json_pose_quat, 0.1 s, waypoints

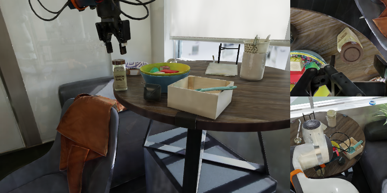R 519 -154 136, 11 -1 -99, 9 100 0, 68. Camera 76 -607 215, 74 57 -37, 59 -80 -5
{"arm": {"position": [0.519, -0.154, 0.136], "rotation": [0.055, 0.043, 0.998, -0.003], "gripper": 0.068}}

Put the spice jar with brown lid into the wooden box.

{"arm": {"position": [0.522, -0.156, 0.113], "rotation": [0.056, 0.041, 0.998, -0.003], "gripper": 0.067}}
